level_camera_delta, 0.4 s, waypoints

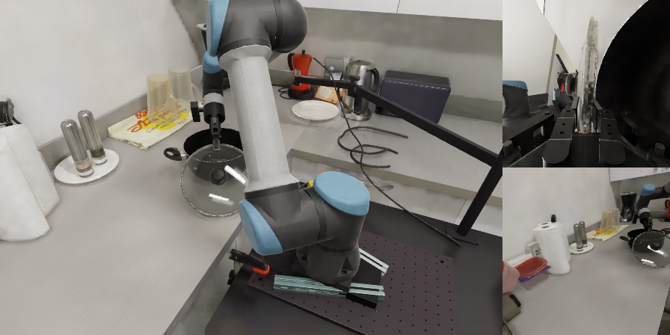R -115 533 871, 11 51 -85, -6 86 51, 14. Camera 675, 0 58 82, 100 0 0

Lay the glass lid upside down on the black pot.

R500464500501499500486
